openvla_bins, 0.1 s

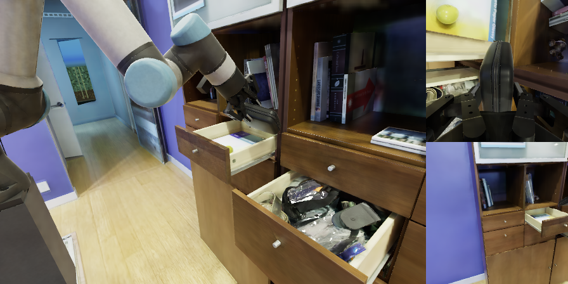R 117 -93 617, 60 49 63, 52 -84 17, 42. Camera 587, -9 -92 -37

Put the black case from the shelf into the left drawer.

114 126 146 124 126 129 6
